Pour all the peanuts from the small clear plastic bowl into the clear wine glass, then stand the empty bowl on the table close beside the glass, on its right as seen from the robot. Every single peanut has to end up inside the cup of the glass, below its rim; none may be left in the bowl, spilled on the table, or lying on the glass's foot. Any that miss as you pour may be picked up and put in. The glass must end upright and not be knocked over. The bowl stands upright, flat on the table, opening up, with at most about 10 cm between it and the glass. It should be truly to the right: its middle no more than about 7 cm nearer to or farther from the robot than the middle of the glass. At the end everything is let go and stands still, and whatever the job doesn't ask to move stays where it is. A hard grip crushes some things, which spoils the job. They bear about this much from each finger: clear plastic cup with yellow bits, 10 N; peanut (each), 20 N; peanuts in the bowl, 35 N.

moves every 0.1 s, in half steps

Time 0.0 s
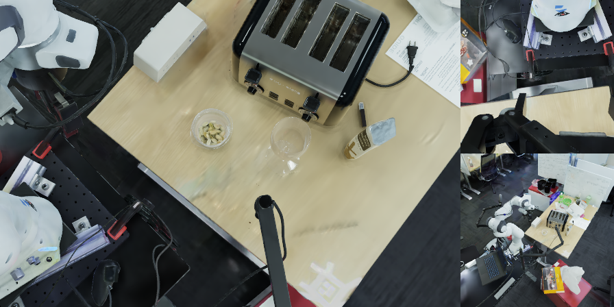C578 R431728316492595469438520576087e358654248

R509506505502500499460
R518510510502500499460
R540524519505498497460
R556532523506498495460
R537522516505500497465
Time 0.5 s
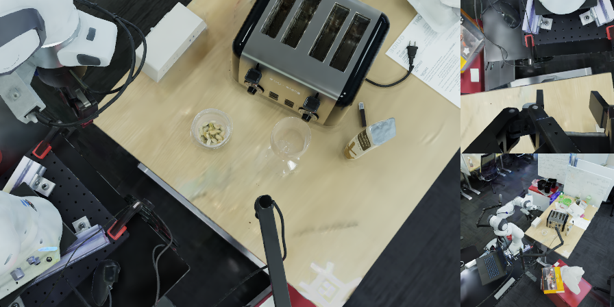C578 R439733320494596473438518577048e362651252

R533520514505498497475
R545522522508498494485
R561536527508498494495
R561538527507498496500
R559532526508498494500
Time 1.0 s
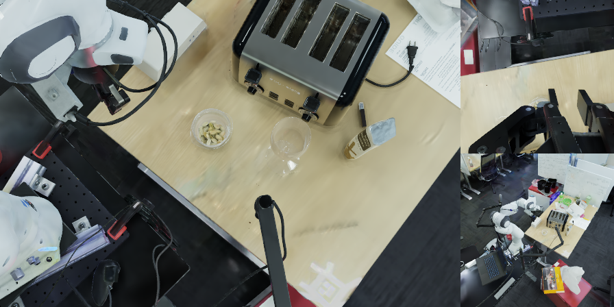C578 R451740327499598480438515577027e368647258

R557530526508498494500
R559532526507498496500
R558532528507498496500
R561532527508498494500
R559532526508498494500
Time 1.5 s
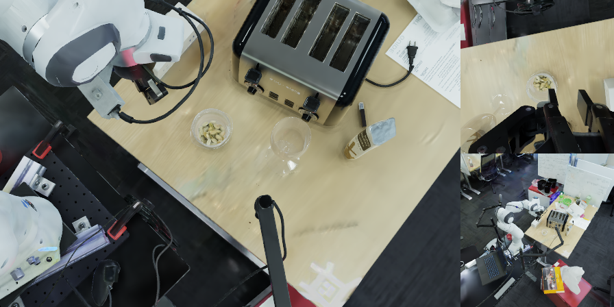C578 R466748334504599487438512577027e379642267

R559532526508498494500
R559532526506498494500
R558532528506498494500
R556532528507498496500
R553528525507498496500
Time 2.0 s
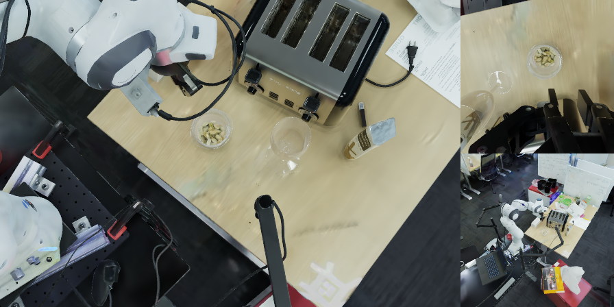C578 R481757341509599494437510577027e390640276

R535518515
R525514514505498497500
R524512511
R526516512505500497500
R522514511
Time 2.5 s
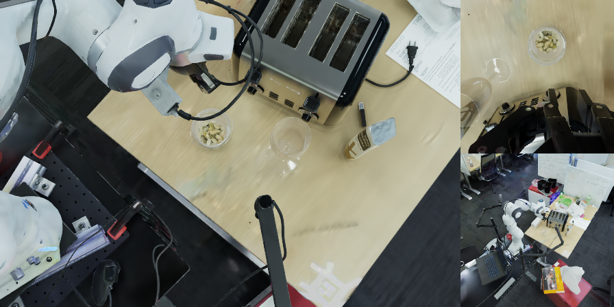C578 R488761344512599498437509577027e397640281

R516508509
R511506505
R513506506502498499500
R513506506
R513508506
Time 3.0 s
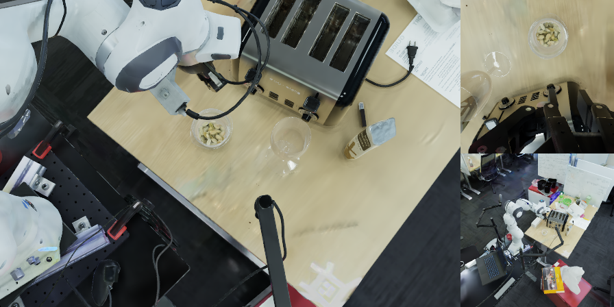C578 R491762346513599499436509577027e400640283

R510508507502500501500
R507504504
hold
hold
hold
R502508494502502501500
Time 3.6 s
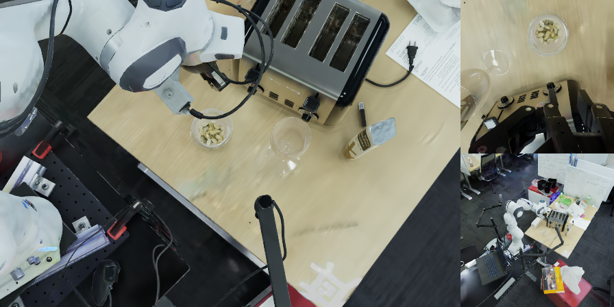C578 R492763346512599500437508577027e402640284

R502516488504506501500
R505532476505512506500
R506544468508516509500
R509552463510518509500
R509554459510518509500
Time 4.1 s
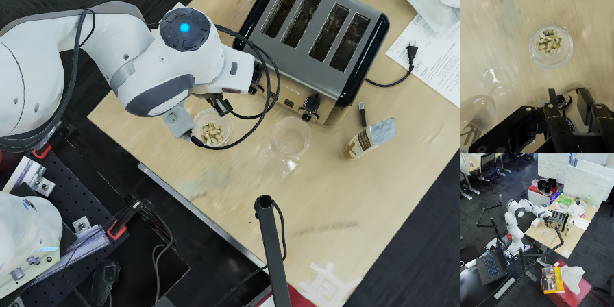C578 R494773338506600505448499585027e406641286

R506544468508516507500
R507546471508516507500
R505554470510518509500
R507552469510516509500
R509552478508514507500
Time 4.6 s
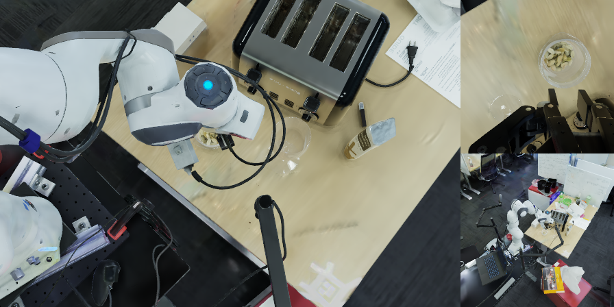C578 R495786329500599512463489592027e414643289

R505550485508514507500
R505552485506512506500
R505530491505508504500
R502520499503506503500
R500522500503506503500
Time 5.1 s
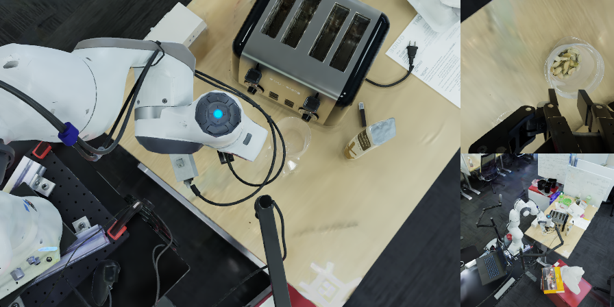C578 R495795326497599517472483594027e422646293

R504530495503504503500
R505524497504504501500
R502514501
R499510502502502501500
R500512500501504502500
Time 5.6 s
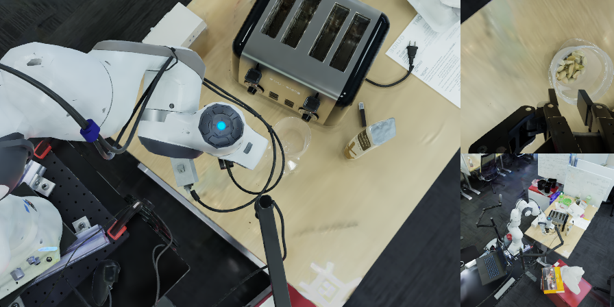C578 R495800325496598519476481595027e426648295

R502516499
R504516499501502502500
R501512502
R501504502
hold
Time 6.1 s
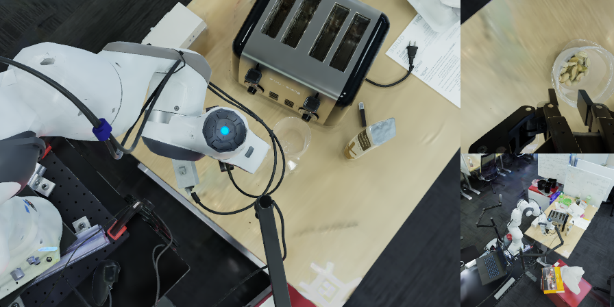C578 R496803325495598520477480595027e429649296

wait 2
R498502499
R497504497
R494512494
R494520494
R492534498
R494540500
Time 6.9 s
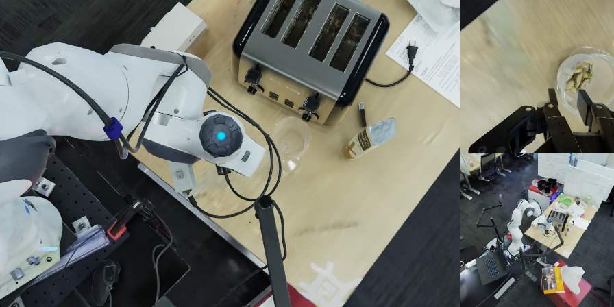C578 R494807324495598520477480595027e431651297

R499526502
R503520505
R500520506
R498528506
R501522504
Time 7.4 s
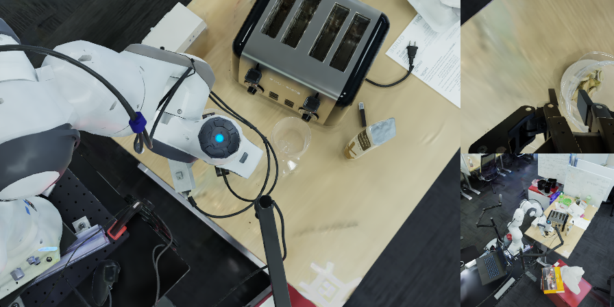C578 R493814325495598519477480595027e436655299

R503514505
R501512502
R501516502
R501514504
R501510504
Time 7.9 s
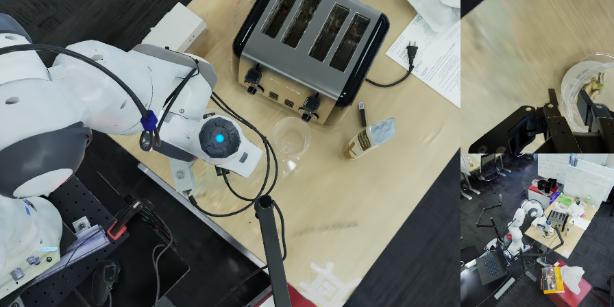C578 R493817326495598520477480595027e439657300

R501508502
R502504501
hold
R500502500500502500483
R500502500500502500483
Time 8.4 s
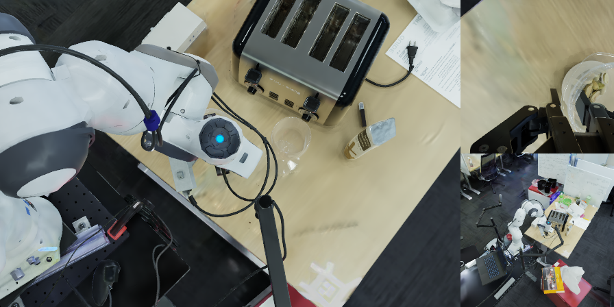C578 R494818326495598520478480595018e440657300

R500502500500500500487
hold
hold
hold
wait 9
R499494502
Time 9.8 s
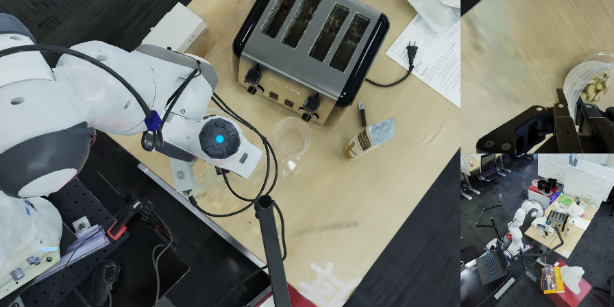C578 R494818326495598520478480595011e439657300

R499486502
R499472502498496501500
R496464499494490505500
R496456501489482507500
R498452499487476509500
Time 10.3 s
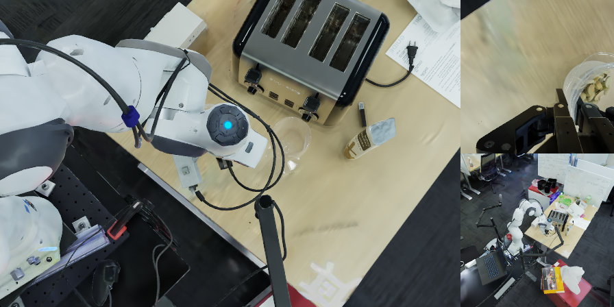C578 R494810326490598514468483593011e434654300

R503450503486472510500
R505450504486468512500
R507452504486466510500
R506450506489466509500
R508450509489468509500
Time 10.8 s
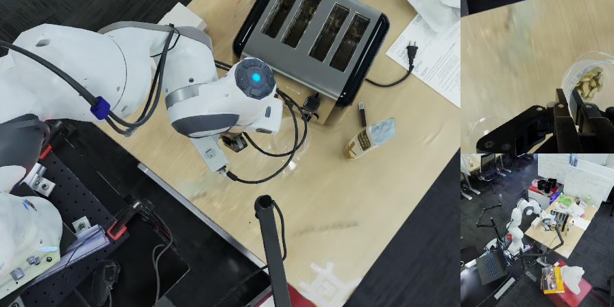C578 R495797328479598498442489580011e429651300

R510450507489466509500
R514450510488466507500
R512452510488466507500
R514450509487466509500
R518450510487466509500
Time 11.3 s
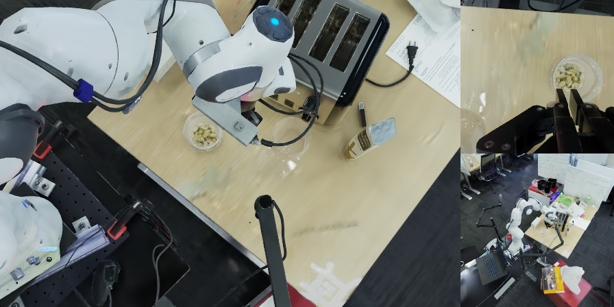C578 R499784330476595480419492559011e427650301

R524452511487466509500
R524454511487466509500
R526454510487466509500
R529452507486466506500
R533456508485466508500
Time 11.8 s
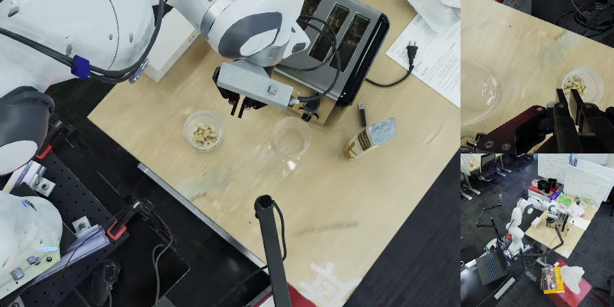C578 R506772332480590460405492530011e429653305

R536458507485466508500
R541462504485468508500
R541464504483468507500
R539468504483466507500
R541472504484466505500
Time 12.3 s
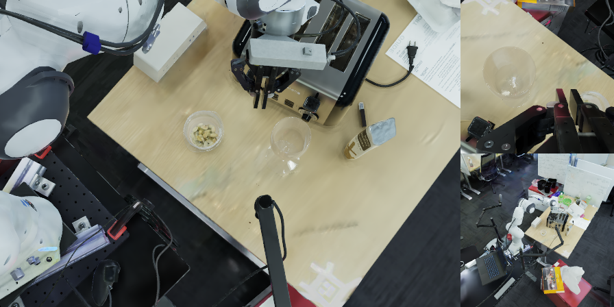C578 R517763333490581443401488501011e433658311

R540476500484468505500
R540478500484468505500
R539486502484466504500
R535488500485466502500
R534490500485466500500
